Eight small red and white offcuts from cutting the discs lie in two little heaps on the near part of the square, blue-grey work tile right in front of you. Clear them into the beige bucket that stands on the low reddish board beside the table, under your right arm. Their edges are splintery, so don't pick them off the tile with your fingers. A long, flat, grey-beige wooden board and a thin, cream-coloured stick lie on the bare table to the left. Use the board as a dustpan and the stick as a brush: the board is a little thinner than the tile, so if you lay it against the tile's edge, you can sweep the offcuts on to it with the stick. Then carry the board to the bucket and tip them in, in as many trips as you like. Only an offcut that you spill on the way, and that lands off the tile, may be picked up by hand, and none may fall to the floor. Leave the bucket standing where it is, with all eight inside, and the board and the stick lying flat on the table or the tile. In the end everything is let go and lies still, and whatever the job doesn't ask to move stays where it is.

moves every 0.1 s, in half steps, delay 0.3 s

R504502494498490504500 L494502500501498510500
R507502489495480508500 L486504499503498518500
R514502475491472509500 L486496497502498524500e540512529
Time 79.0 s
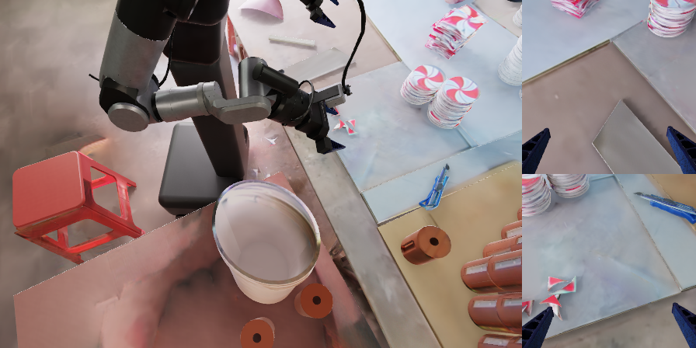C565 R547669360579560508508503400104e429623351 L557670471579559485479503402103e439626489

R518502473491466509500e554474380 L480500496503496532500e559516541
R519502469491466511500e562464383 L482498495505498533500
R519504469489466511500 L481498492505496533500
R519504469489466511500 L480498494505496533500e582512529
R519504469491466511500 L483498493504496530500e587504537
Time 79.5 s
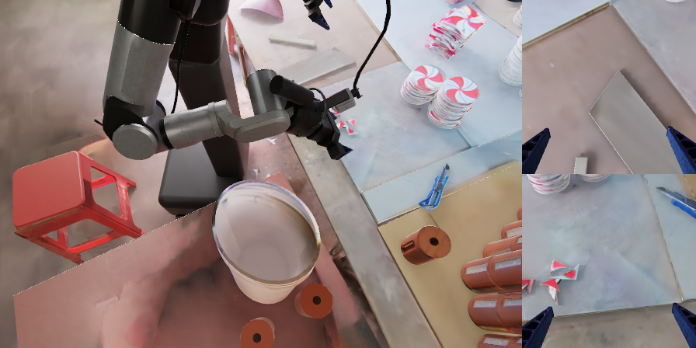C565 R549670358570567523531501405104e437620333 L551672471563577489482501402103e447628492

R519504469491466511500 L480504498505496533500
R516506471491466513500 L478506494505496533500
R516504473491466511500 L483512491504492526500e562496507
R518502473491468511500 L483518485502486520500e560478551
R514504481495478510500 L481530482503482512500
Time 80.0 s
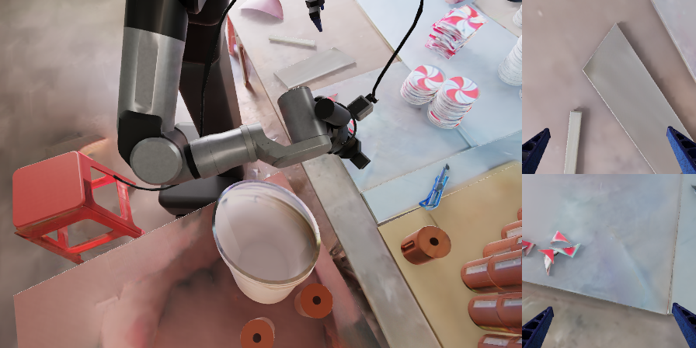C565 R553671351552576538561499420104e454609313 L545673470535593495486500401103e467631496

R511502487498486504500 L482538478504480504500
R503504492498494502500 L479548466502472498500
R502500496 L481552464501468492500e472510478
L479552464501470492500e473506482
L482548472502474494500
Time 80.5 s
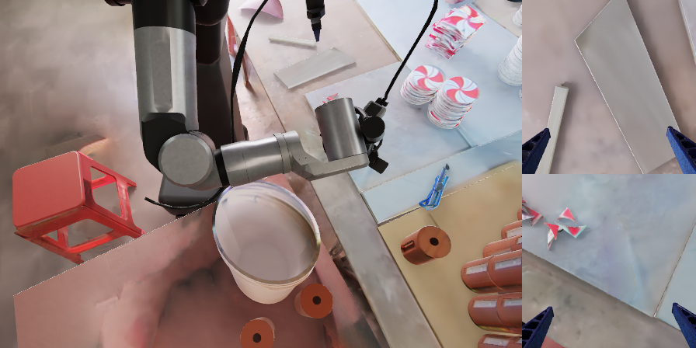C565 R556672347537581544576500436104e466605309 L540680465525597502504501400103e475630498

L484536475500482496500
L487528481500486496500
L489526483500486496500e498502496
L491522485500488498500e506500500
L497516492502492498500
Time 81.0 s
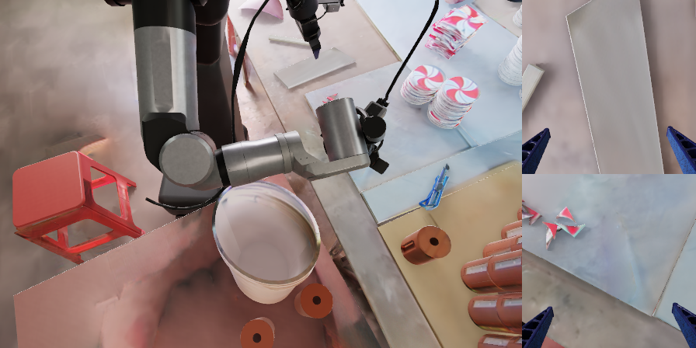C565 R556672347537582544576500435104e467604309 L537691458531595510528501404103e469632491

L497512490500492498500
L497512492500494498500
L495512494500494498500e507498507
L495512494500494498500e511498509
L498510494502496498500
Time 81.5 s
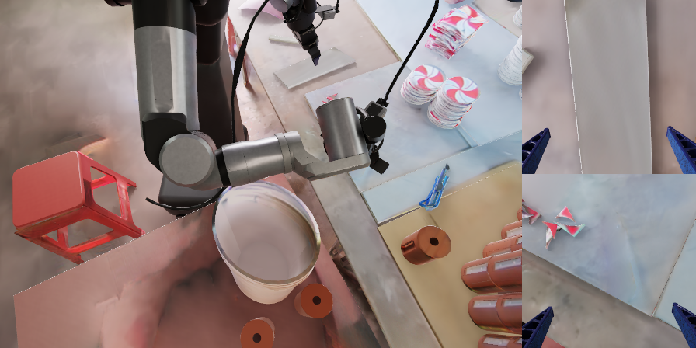C565 R556672347537582544576500436104e467604309 L535695455532594513538500407103e468633489

L498506494
L500502496
hold
hold
hold
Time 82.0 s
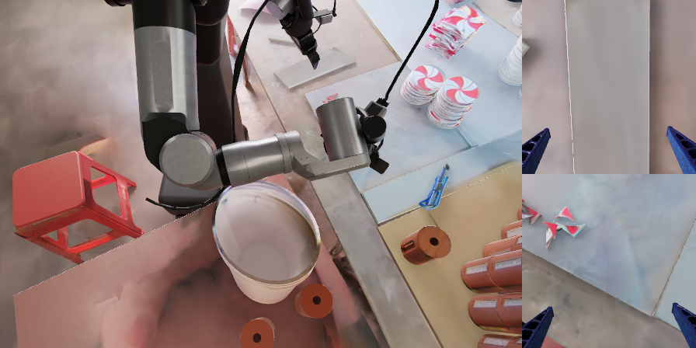C565 R556672347537582544576500436104e467604308 L534698454532593515542500409103e469633489

L500518500
L500536498
L498550500
L496554500
L496544502e515498509
L496532500e519496514
L502514502500500500460
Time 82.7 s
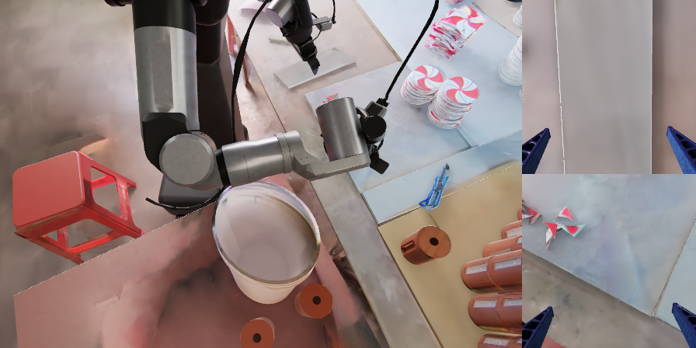C565 R556672347537582544576500436104e467604308 L535705453533593515542500409103e469633489

L498506500500500500460
L500502500500500500460
L500500500500500500460
L500500500500500500460
L500494500
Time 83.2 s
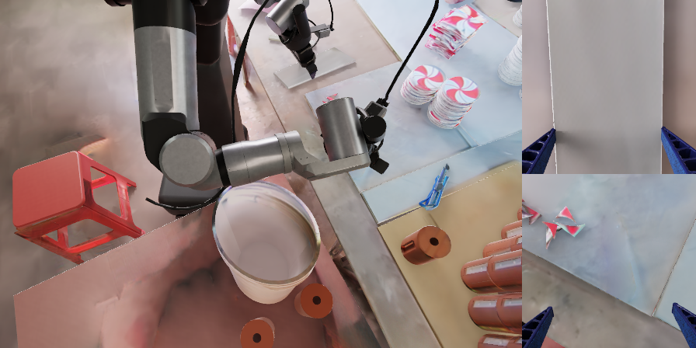C565 R556672347537582544576500436104e467604308 L535711453532593515542500409091e471633490

L500486500
L502466500
L502452500
L502448498e513496513
L502450498e515496513
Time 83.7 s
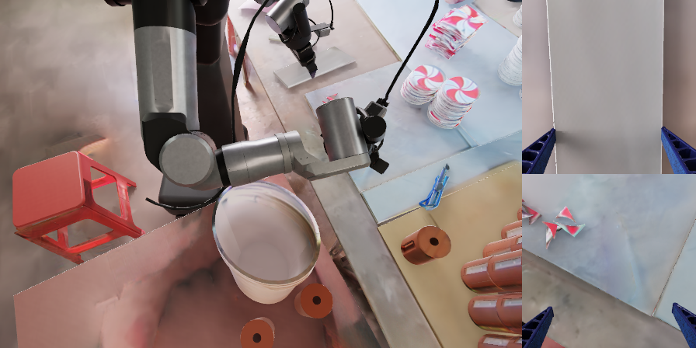C565 R556672347537582544576500436104e467604308 L534709453532593515542500409091e471632491

L504462496
L502476496
L502488500
L504494498
hold
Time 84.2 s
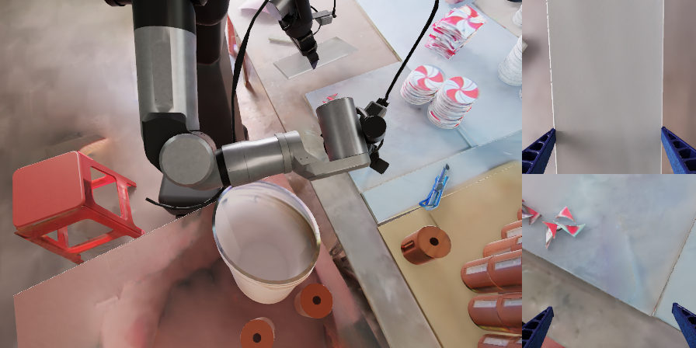C565 R556672347537582544576500436104e467604308 L534698453532593515542500409091e473632493

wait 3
L497498488500510500490
L494500475500520500490
L491500461500532500490
L492500455500538500490
L490500453498540500490
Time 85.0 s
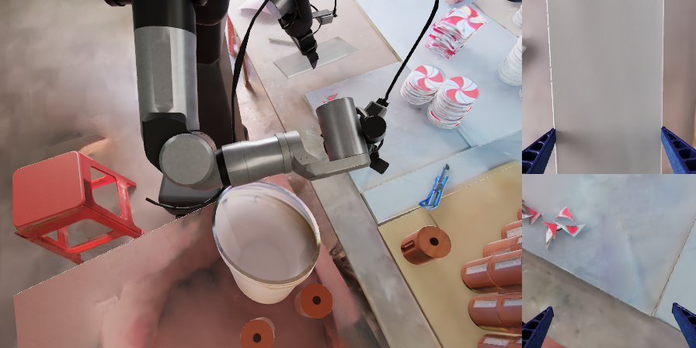C565 R556672347537582544576500436104e467604308 L534697452533593514538500407091e474632493

L490500455498540498490
L490500453500538498490
L490500453500538500490
L490500453500540500490
L489502457500540500490
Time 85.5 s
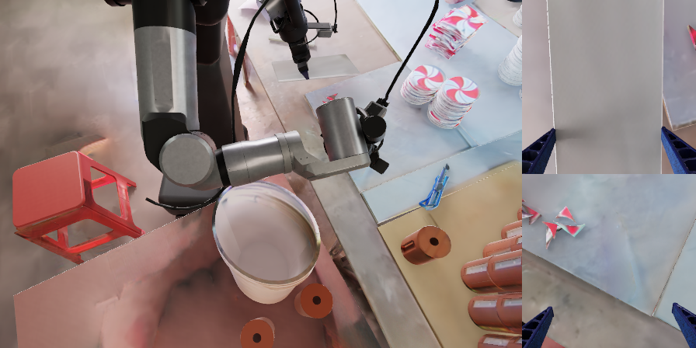C565 R556672347537582544576500436104e467604308 L531697439536593500500500400091e477631495

L488502455500540500490
L489502457500538500490
L490502455500538500490
L491502457500538498490
L489502457500538498490e519498487
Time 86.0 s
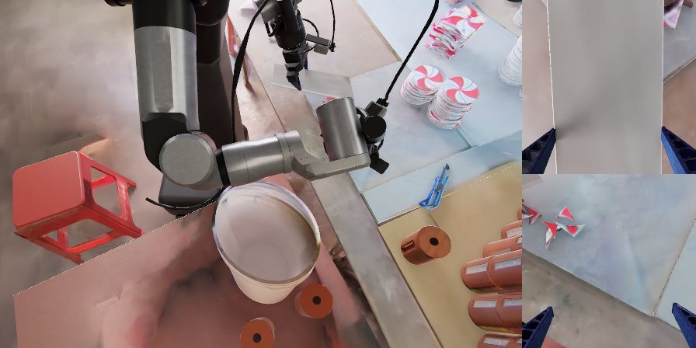C565 R556672347537582544576500436104e467604308 L529697428533593488467500406091e483630495

L487502457502540500490e519498484
L488500453500538500490
L492500453500538500490
L490502455500540500490
L492502455500538500490
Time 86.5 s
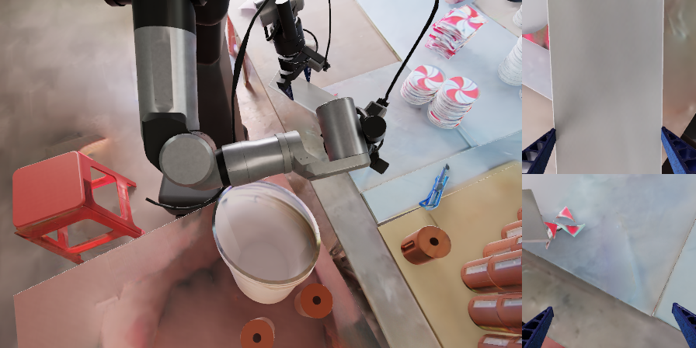C565 R556672347537582544576500436104e467604308 L525698416527593477435500424091e489629492

L489502457500538500490
L490500455500538498490
L491512463500532498490
L493524467500526500490
L497546486502514500490
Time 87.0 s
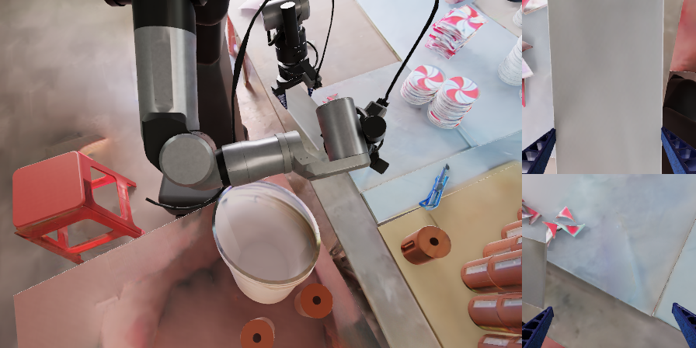C565 R556672347537582544576500436104e467604308 L522698403516593468410500456091e497627486

L500558496
L498554506
L496538504
L498518502500500502514
L498508502500500502512
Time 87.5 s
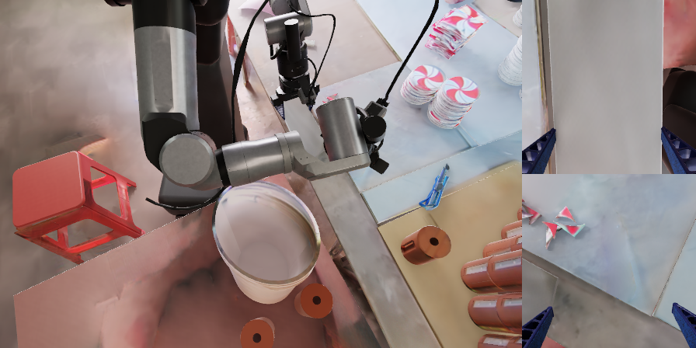C565 R556672347537582544576500436104e467604308 L522707398512593466406501467091e500627482

L498502500500500500510
hold
hold
hold
hold
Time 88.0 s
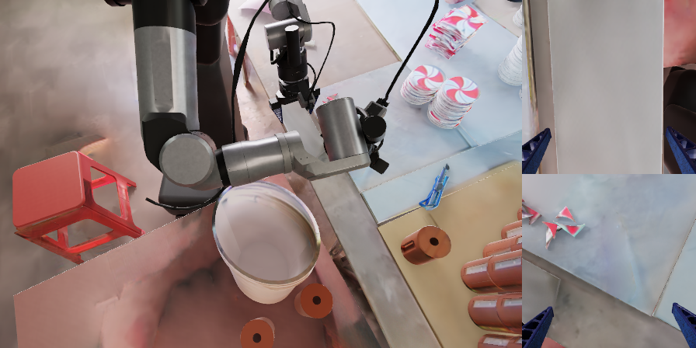C565 R556672347537582544576500436104e467604308 L521710398512593466406500467102e499628481

L500496502503500490500
L502490502508500479500
L498492498505502484500
L502496498503502492500
L515496507502500494482e516492501
L517496507502500494482e520490502
L523496508502500494490
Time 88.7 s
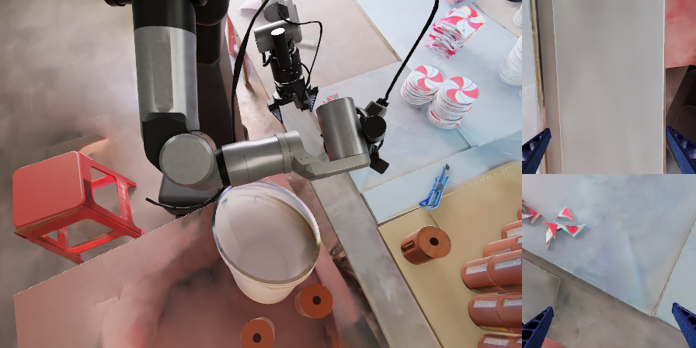C565 R556672347537582544576500436104e467604308 L522709399522593470406511467102e497628480

L520500506
L515500507
L513500507
L513476507500500498518
L513452509500500498518
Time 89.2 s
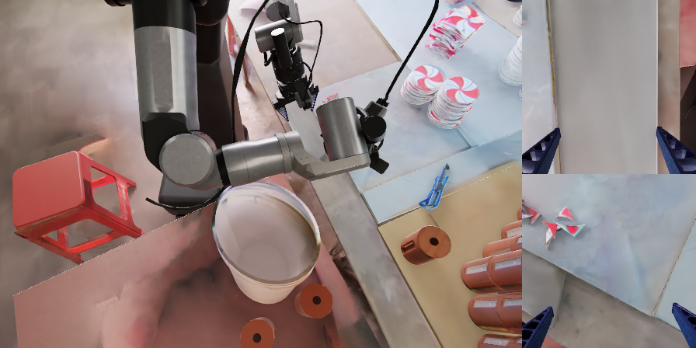C565 R556672347537582544576500436104e467604308 L525708399524593471406514468085e500627481

L500456530498490500460
L488472553498482502460
L486486553500486504463
L488492549498486504482
L487498561498482502493
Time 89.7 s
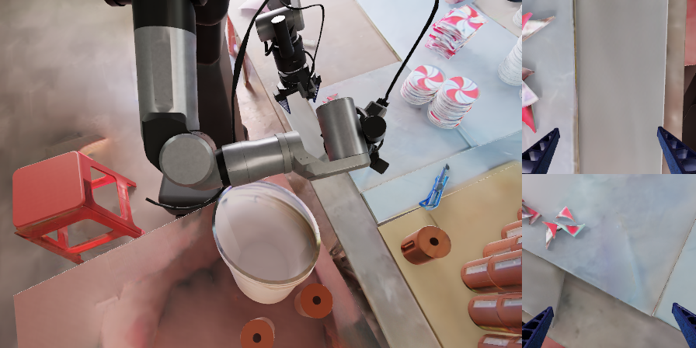C565 R556672347537582544576500436104e467604308 L525701405526593472408514463077e500626486

L482502571500480504500
L486500545500486504500
L490498545500486502500
L487498559498482502500
L482502571498480504500
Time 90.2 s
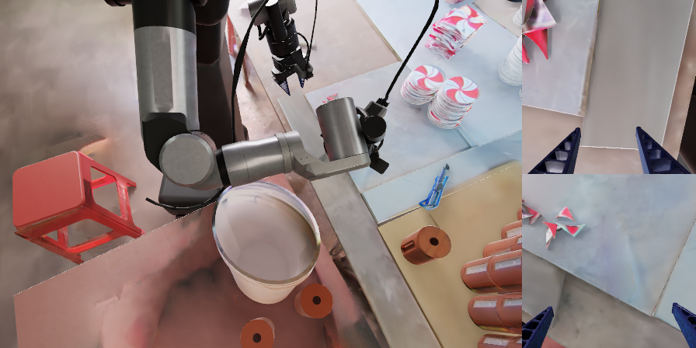C565 R556672347537582544576500436104e467604308 L522700420527593475415511449050e494625499

L488500545498488502500
L490500545500488502500e465490533
L487500559498482502500e457486541
L482502571500478504500
L488500545500486502500
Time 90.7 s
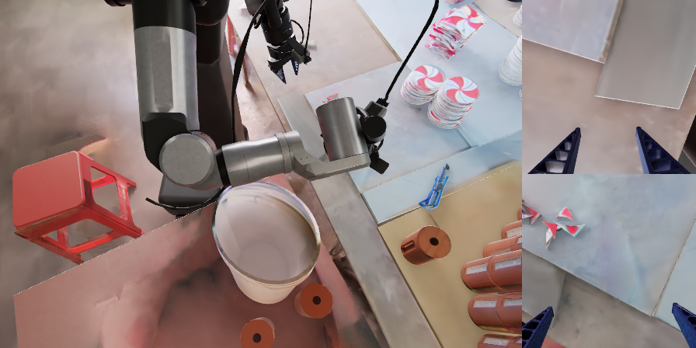C565 R556672347537582544576500436104e467604308 L518700435528594479423508436050e486621511

L490498543498488502500
L485500559498482504500
L482502573500480504500
L488500545500486502500
L490500547500486502500
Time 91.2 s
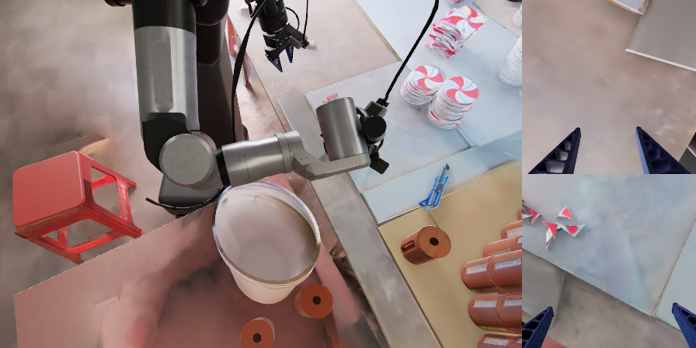C565 R556672347537582544576500436104e467604308 L515701449528594482433506426050e478617520

L487500559498482502500
L484502573500480504500
L490500547500488502500
L490500547500488502500e470472520
L485500559498482502500e466462523
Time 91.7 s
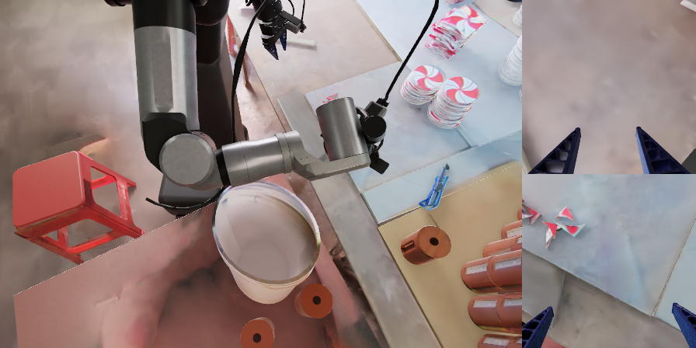C565 R556672347537582544576500436104e467604308 L511701465528595486446504416050e471608529

L482502573500478504500
L490500549500486502500
L492500544500490502500
L490500545500488502500
L490502549502488502500
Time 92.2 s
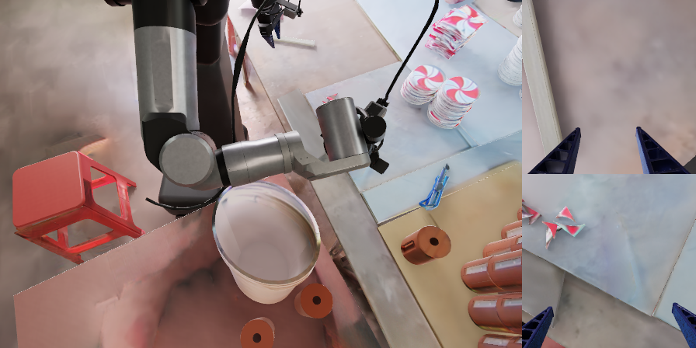C565 R556672347537582544576500436104e467604308 L507702480528595489460501408050e465597536

L491502537500490502500
L493502532500492502500
L496502524500494500500
L498500520502494500500e490492501
L497500518
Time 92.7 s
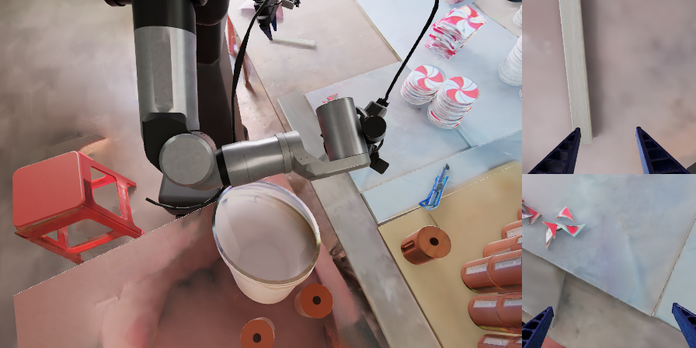C565 R556672347537582544576500436104e467604308 L504702490527596491469500405050e463591538

L499500514500496500500
L499500516
L499500516500496500500
L497502516
L499502510
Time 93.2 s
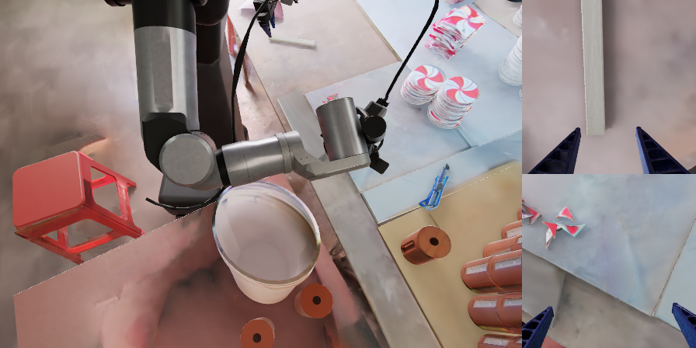C565 R556672347537582544576500436104e467604308 L504702493527596492473500404050e462589539

L500500506
hold
hold
hold
hold
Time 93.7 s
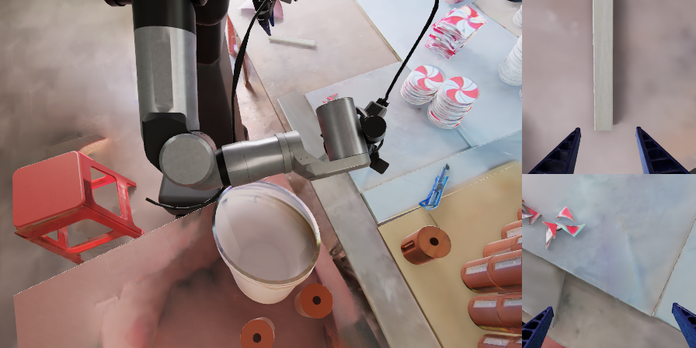C565 R556672347537582544576500436104e467604308 L503702495527596493474500403050e461588539

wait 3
L502510500
L502520502
L502530504500502500500
L502538506500504500500
L502530506
L502518504
L502508500500502500460
L500502500500502502460
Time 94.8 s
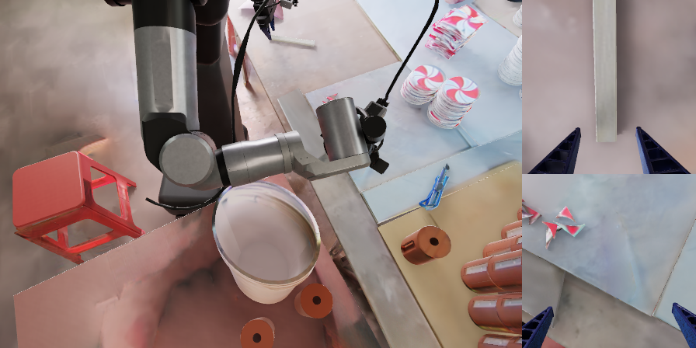C565 R556672347537582544576500436104e467604308 L504708496527596492473500404050e461591538

L498502500500500502464
L500502500502500500483
L500502500502500500483
L500500500500500500483
L500478500
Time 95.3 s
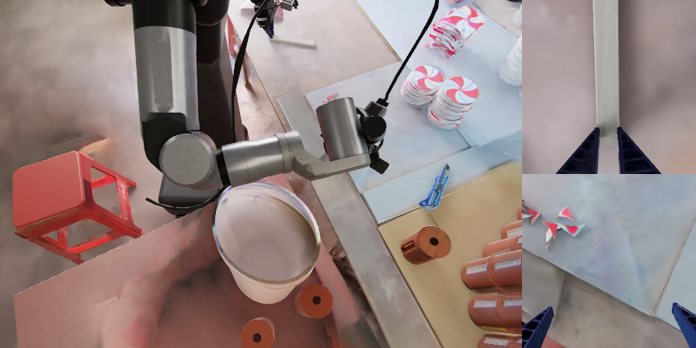C565 R556672347537582544576500436104e467604308 L504710497526596492472500404017e462592538

L500456500
L500450498
L500456496
L500476496
L500492496
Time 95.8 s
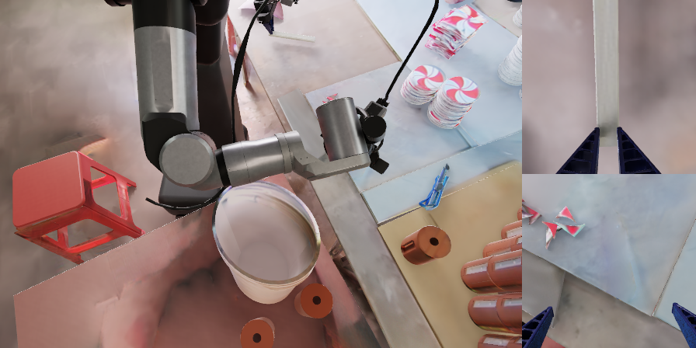C565 R556672347537582544576500436104e467604308 L504704497526596493473500404017e462589539

hold
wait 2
L518498481500510500490
L537498463500520500490
L552496448498524498490
L552496448500524498490
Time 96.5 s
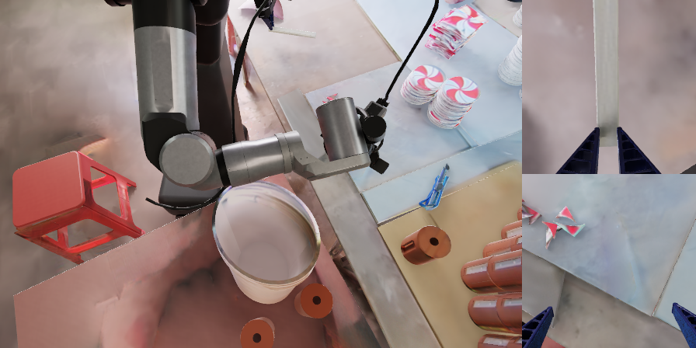C565 R556672347537582544576500436104e467604308 L504700496526596492471500404017e464585540

L554498450500524500490
L554498448500524500490
L556498450500524498490
L552498450500524498490
L552498452500524498490
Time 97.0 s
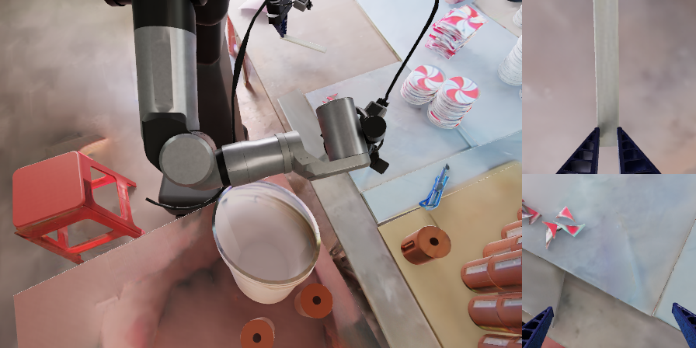C565 R556672347537582544576500436104e467604308 L518699482523596486449500414017e476593537

L552498448500526500490
L554498450500524500490
L556498450500524498490e545526468
L554498452500524498490e545526464
L554496452500522498490
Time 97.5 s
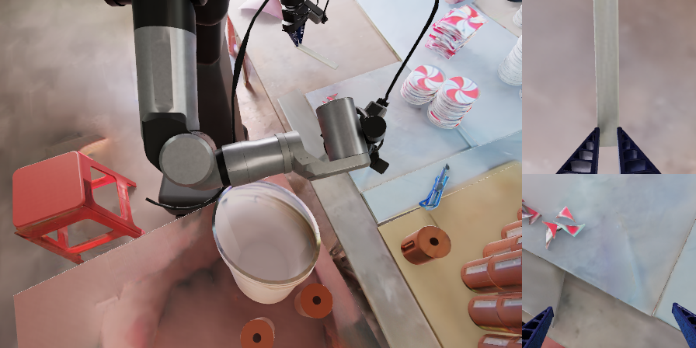C565 R556672347537582544576500436104e467604308 L529699470519596481432499426017e488600531

L554498452500524498490
L552498450500524500490
L554498452502524500490
L554498452502524498490
L552500452500524498490
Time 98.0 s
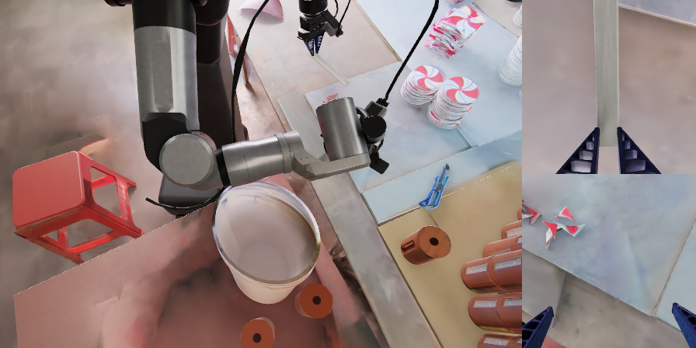C565 R556672347537582544576500436104e467604308 L543698455514596476416499446017e501605521

L548502458500522500490
L536518471500514500490
L528532480502510500490
L511540491
L506538496
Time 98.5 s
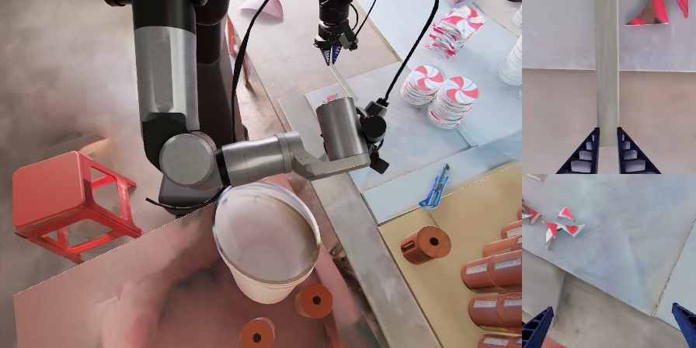C565 R556672347537582544576500436104e467604308 L554699444510596474407500463017e512607510

L481526492
L457510482e476520502
L438502471e471522506
L430500466
L458500477
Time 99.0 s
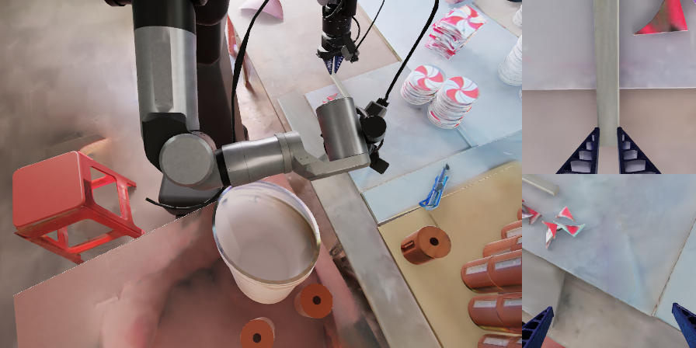C565 R556672347537582544576500436104e467604308 L555706441510596475406501465017e513610504

L458500477
L446500474
L454500476
L458500477
L446500474
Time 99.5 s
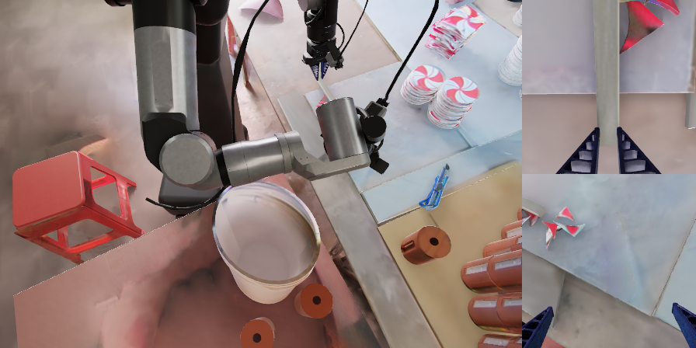C565 R556672347537582544576500436104e467604308 L542706435510596475406500465017e507615505

L454500476
L463500483
L461500481
L469476481
L493452491
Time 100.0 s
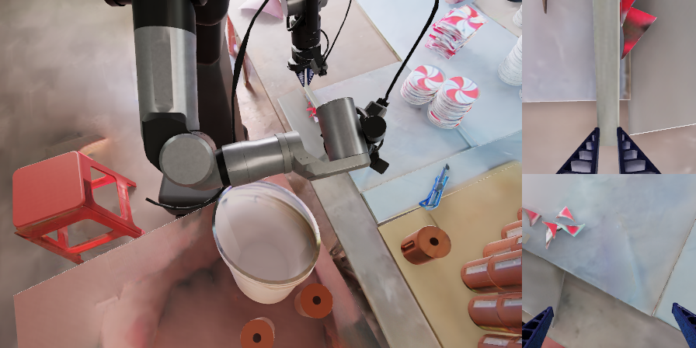C565 R556672347537582544576500436104e467604308 L531706430509596475406500466017e504618504

L535458489498504494490e514494495
L562476481501508492490e522496480
L557488487502506494490
L561494487501506492490
L565498485501508492490
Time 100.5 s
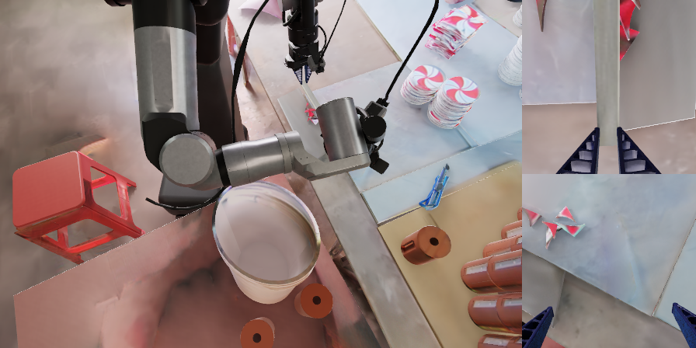C565 R556672347537582544576500436104e467604308 L531700426510596474405501468017e504618503

L574496484503508492490
L545496490502506494490
L545498490500504494490
L559500485500508494490
L576496484503508492490
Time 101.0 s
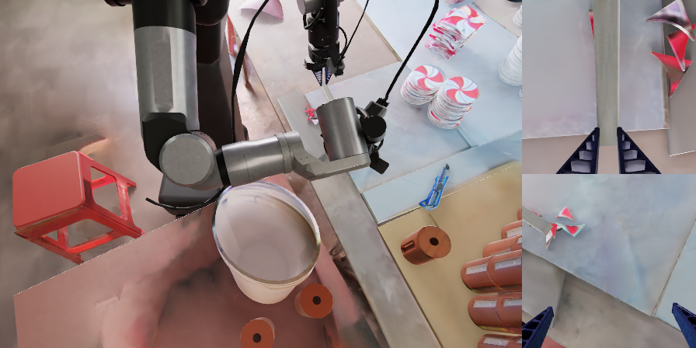C565 R556672347537582544576500436104e467604308 L546698423514596475404508474017e512616496

L547496492502504494490
L545498492500504496490
L559500485500508494490
L571498486503506492490
L551514490502504494490
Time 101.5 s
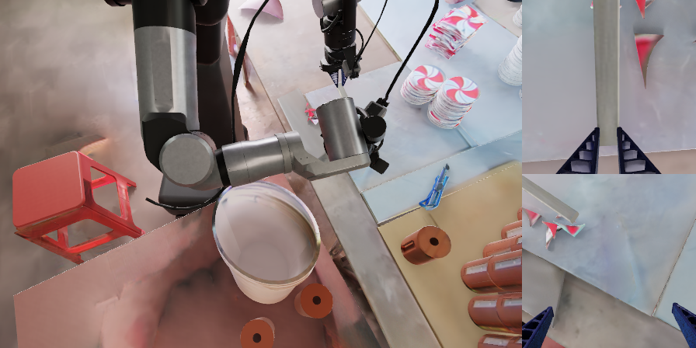C565 R556672347537582544576500436104e467604308 L559698420517595475403512480017e517613490

L539530493500504496490
L518540497
L508540503
L478526500
L454510498502500504490
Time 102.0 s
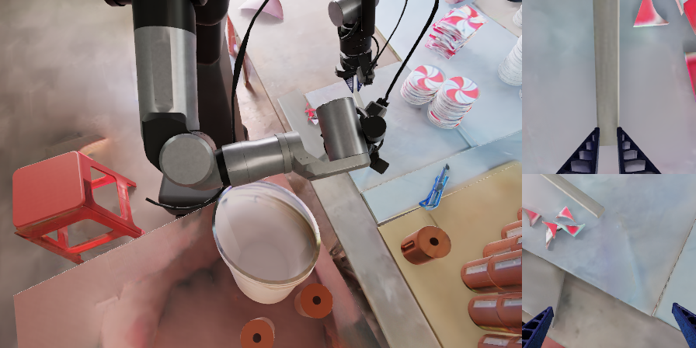C565 R556672347537582544576500436104e467604308 L572702416520595474402517486017e520612482

L432504495501502508490
L424504494499502508490
L422504494500502506490e468526522
L424504492500502506490e466526517
L421504490497498510490
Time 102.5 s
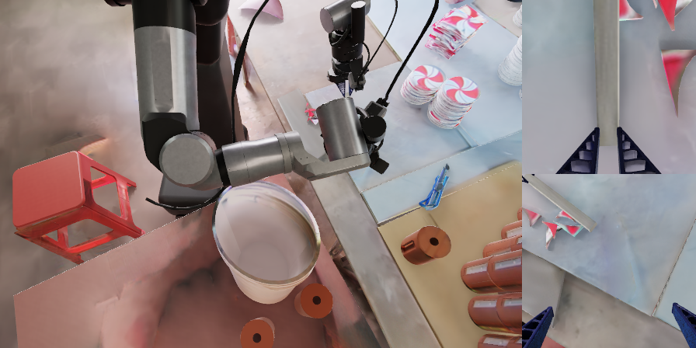C565 R556672347537582544576500436104e467604308 L564705416518595475402515485017e517615482

L422504492499498508490
L426504494499488510490
L424504492497478514490
L434504493497476514490
L442504493497478512490
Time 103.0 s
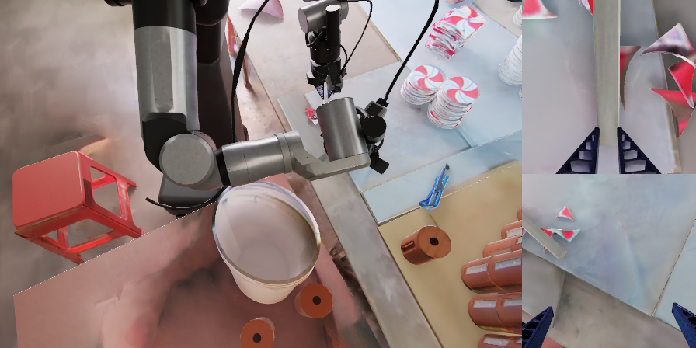C565 R556672347537582544576500436104e467604308 L545706414514596474402509482017e510620487

L464482499500488506490
L482458501
L496452524498492500490
L496458548498484500490
L493478540500490500490
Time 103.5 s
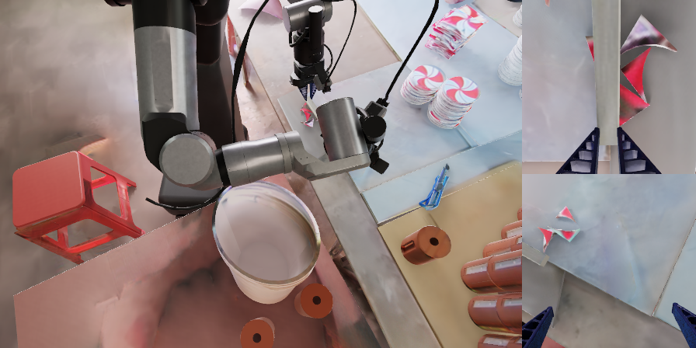C565 R556672347537582544576500436104e467604308 L532704413509596475406500465018e504623489

L495482536498490500490
L493482556500484500490e466498545
L493484560500484500490e464498545
L492482554498484500490
L496484554500484500490
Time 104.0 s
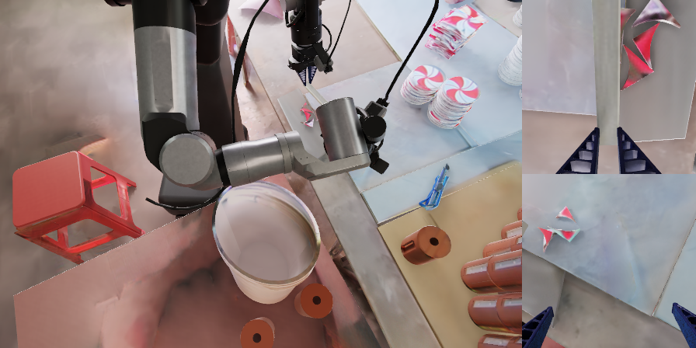C565 R556672347537582544576500436104e467604308 L531696424512596476411500455018e501622499

L494486546500486500490
L495488536500488500490
L496490530500492500490
L498492524500494500490
L497494518500494500490
